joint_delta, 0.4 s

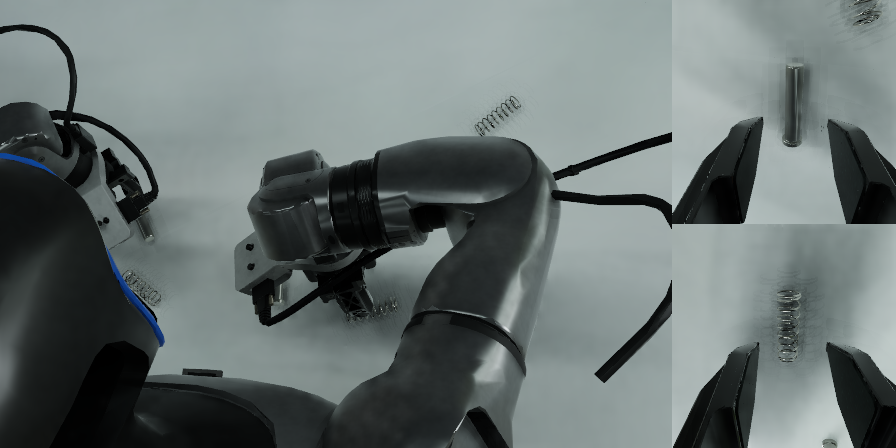R joints -80 -25 79 -17 19 80 60, 177 -33 46, -21 -6 -98, 94 25 -22, 38. L joints -64 74 -67 19 20 -42 -63, 263 236 45, -1 0 -100, -54 84 0, 36. Camera -3 -198 708, 34 26 -90, 9 -96 -25

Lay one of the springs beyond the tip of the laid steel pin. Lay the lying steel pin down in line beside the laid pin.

R563522520535474483453499 L521441486575568484565501
